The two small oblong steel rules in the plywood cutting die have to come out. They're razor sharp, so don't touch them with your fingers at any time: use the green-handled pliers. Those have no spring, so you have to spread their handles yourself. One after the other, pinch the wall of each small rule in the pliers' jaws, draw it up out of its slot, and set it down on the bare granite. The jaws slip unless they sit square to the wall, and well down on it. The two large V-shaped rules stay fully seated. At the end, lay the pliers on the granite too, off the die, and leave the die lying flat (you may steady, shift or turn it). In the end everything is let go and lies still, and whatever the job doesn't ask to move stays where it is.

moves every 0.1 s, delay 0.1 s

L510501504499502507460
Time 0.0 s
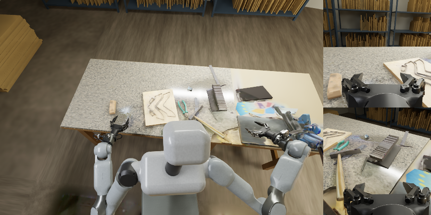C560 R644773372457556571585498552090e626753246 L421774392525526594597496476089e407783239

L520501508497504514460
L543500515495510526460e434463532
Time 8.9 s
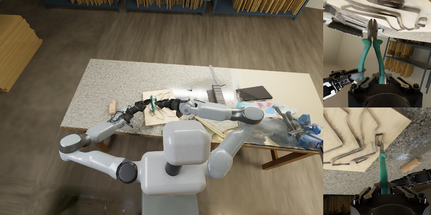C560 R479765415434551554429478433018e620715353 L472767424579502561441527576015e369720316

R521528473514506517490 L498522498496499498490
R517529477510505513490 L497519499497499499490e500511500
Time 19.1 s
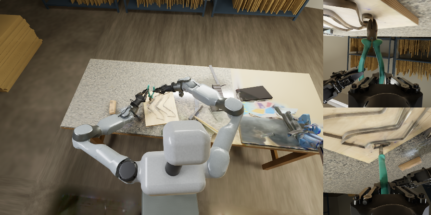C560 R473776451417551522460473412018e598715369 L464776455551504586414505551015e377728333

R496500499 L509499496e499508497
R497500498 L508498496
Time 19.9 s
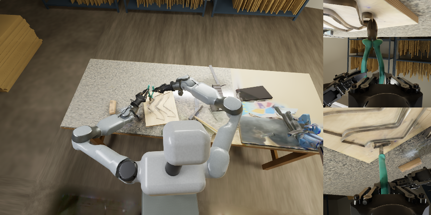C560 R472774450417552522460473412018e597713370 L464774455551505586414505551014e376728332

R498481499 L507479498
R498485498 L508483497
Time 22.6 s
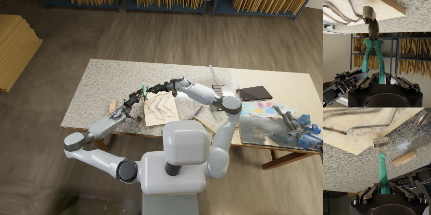C560 R457768443418551524458473414018e592711371 L449768447556504583417505555015e369726316

R456509476 L463509479501502500490
R467518481501501499490 L473517484500502500490
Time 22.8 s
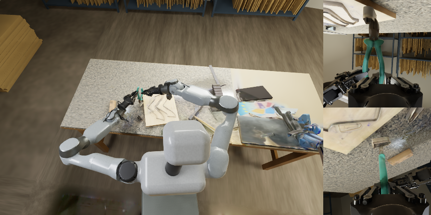C560 R448769439418551526456473414018e589712373 L440769443556503583417505556015e367726310

R483522489 L489522491
R492520494 L498520496
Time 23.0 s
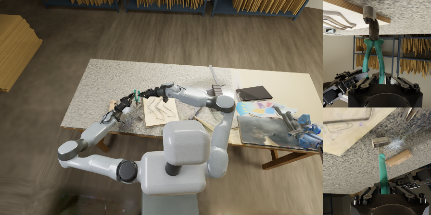C560 R444773437419551527455474415018e586714374 L437773441557504582418505557015e366727308

R497514497 L503513499
R497508497 L503507499
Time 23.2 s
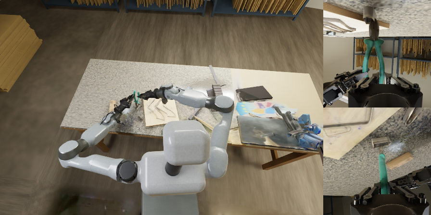C560 R444776437419552527455474415018e586715375 L437776440557504582418505557015e367727308

R501503495502500504490 L498503502498500497490
R505503493504501507490 L494503505496499493490
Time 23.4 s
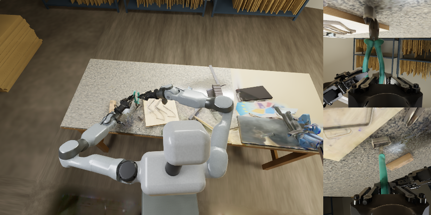C560 R444776437418549529455474415018e587716374 L436776441557504582418507557014e367727309

R510505490505502510490e521513493 L491505506494498491490
R511505488506502511490 L488505507493497489490
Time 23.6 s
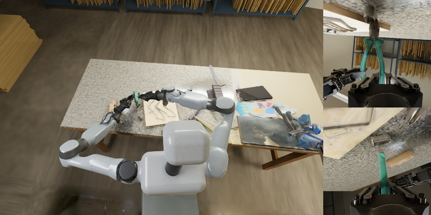C560 R446775436415542532455475414018e590719373 L435776442556503582418515555014e367728309

R505493490502501504490 L492493504496498493490
R499480493498499498490 L496480502
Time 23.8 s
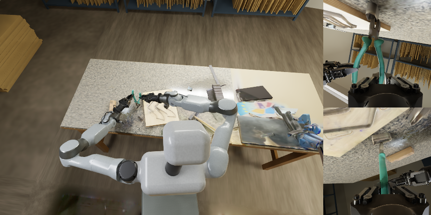C560 R448776435414538535454475415018e593719372 L434777442556504583419523554014e367727309

R483469501491496485490 L493473503499500496490
R472472507483495473490 L491479503497502494490
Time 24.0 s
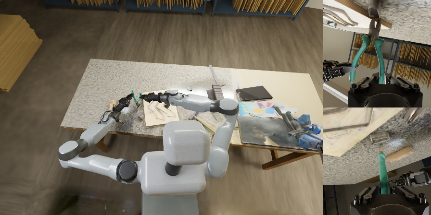C560 R447773435418548530453472416018e588713373 L434773442556504582420525554015e366727307

R469474509488496477490 L491483503498501495490
R473480508494497486490 L491487505499500496490
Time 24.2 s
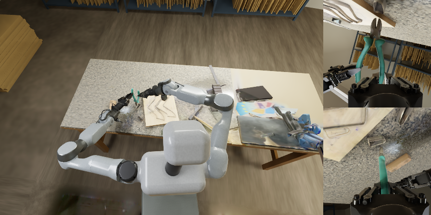C560 R442767438428565522450472418018e577705375 L432768443558503581422529555015e366727306

R485494502497498494523e466480499 L495498502
R490497499500498499523e484486498 L497500501
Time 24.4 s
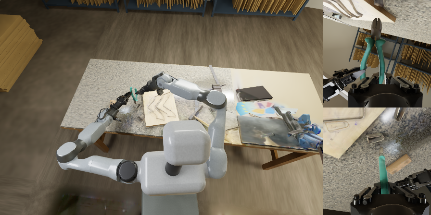C560 R439766439431570519449471419020e570701376 L432767443559502581423531555015e366726306

R496499496501498499520 L498502501
R493498491500498500506 L497503501
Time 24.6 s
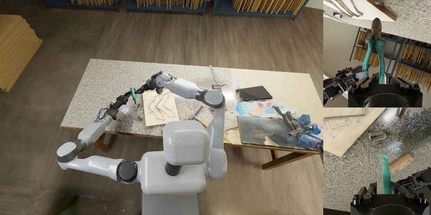C560 R440766441432570520448473419039e568699375 L432767443559502581423531555015e366726306

R493498490 L497503501
R493499490 L498502501
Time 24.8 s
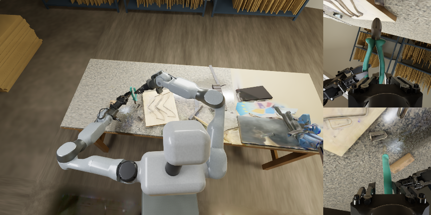C560 R440766440432570520448473419040e568699375 L432767443559502581423531555015e366726306

R494499492 L498502501
R496499495 L499502501
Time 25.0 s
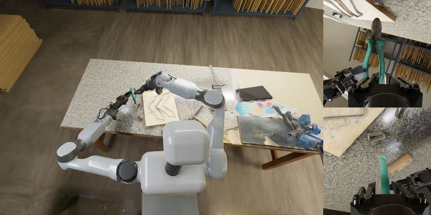C560 R439766439431570519449473418040e568699375 L431767443558503581422531555015e366726306

R498499497
R499499498
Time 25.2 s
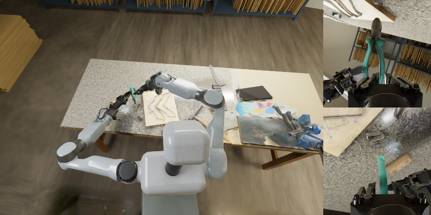C560 R439766439431570519450472418040e568699375 L431767443558503581422531555015e366726306

hold
hold
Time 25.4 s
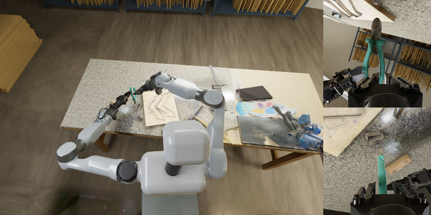C560 R439766438431570519450472418040e568699375 L431768443558503581422531555015e366726306

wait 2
R506494499 L500499500
R511489498
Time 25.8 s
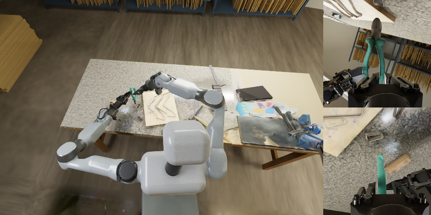C560 R439765437431570518450472418040e569698375 L431768443558503581422531555015e366726306

R521479498 L498500496498498501490
R528474497e521471486 L497502492496496502490
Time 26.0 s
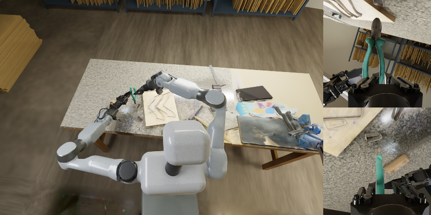C560 R442762436431570518450472418040e571695373 L431768443557504582421532553015e366726305

R532469497e522464481 L495504483493494504490
R535469498 L494506477489491506490
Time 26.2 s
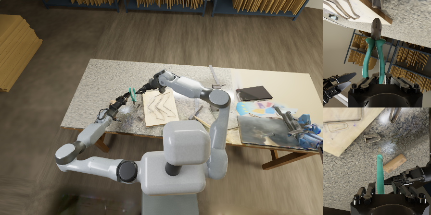C560 R447756435431570518451471418040e575690370 L429770441553511584418532547015e365726300

R529474498 L491510471485488507490
R522480498 L492512467482487507490
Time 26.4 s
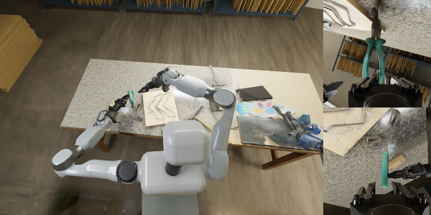C560 R453751434431570518450472418040e579686368 L425774435543524587412532535015e364726292

R512490499e502479487 L491518471478488507490
R506496501e493478489 L491522476475489506490
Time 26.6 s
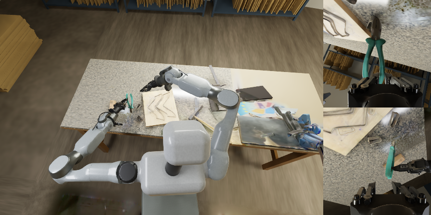C560 R455748433430569518450471418040e581682365 L422779429532541585407531520015e364726287

R504501502 L489527481473490506490
R501502501 L487530483472490505490
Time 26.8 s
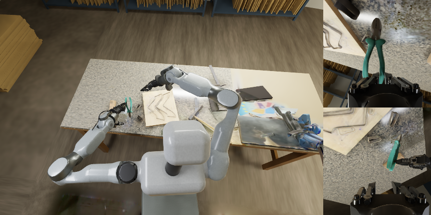C560 R456748434431570519450472418040e580680364 L418786424523559577405530506015e364726288

L490531491471493505490
Re492488494 L490531499470495505490
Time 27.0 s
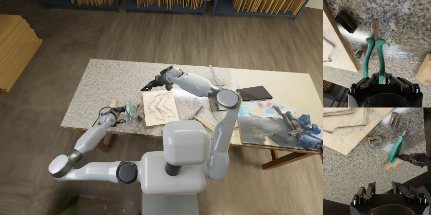C560 R456748434431570519450472418040e579679363 L417794420517576563404527494014e364724295

Re490485493 L492527506473497504490
R502500501 L492524509475498503490
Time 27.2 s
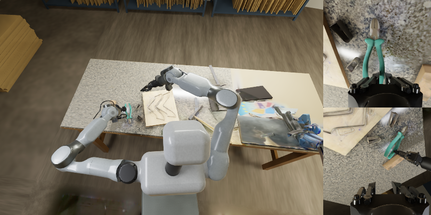C560 R456749434431570518450472418040e578677363 L417800421514588546403522488014e366721307

L493518506481499503490e515479547
L493513505488499502490e513480533
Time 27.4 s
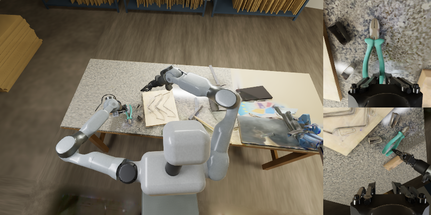C560 R456748433431570519450472418040e577676362 L417804422512594532403518484014e369717317

Re492490495 L493508502492499502490
Re491489494 L494507501495499502490
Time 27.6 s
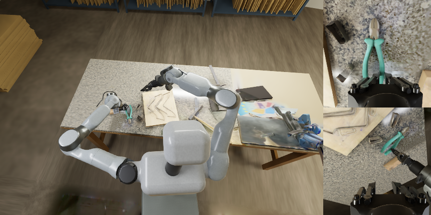C560 R456748434431570518450472418040e577675362 L416806422511596527403516482014e371714322

L496504501
L497502500
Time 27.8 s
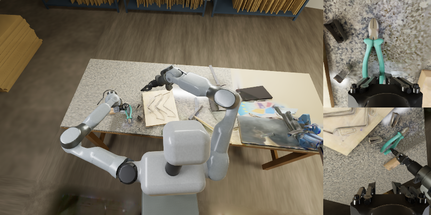C560 R456748434431570519450473418040e576674361 L415806423510596526403515482014e372714323

L498501499
L499501499
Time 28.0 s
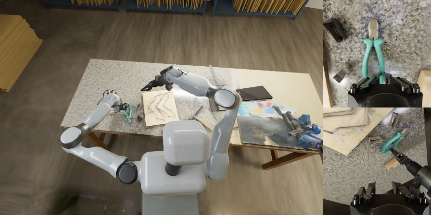C560 R456748434431570519450472418040e576674361 L415806423510596526403515482013e372714323

L499502499
L499502499
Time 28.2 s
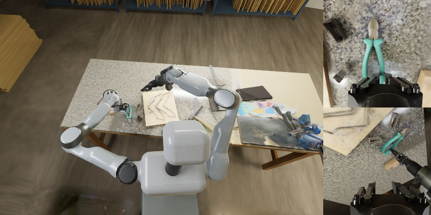C560 R456748434431570519450472418040e576673361 L415806423510596526403515482013e372714323

L499501499
hold
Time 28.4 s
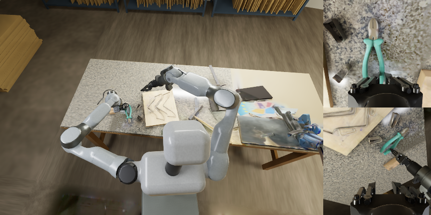C560 R456748434431570519450472418040e575673361 L415806423510596525403515482013e372714323

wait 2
L500501499499500500519
L500500499500500500519
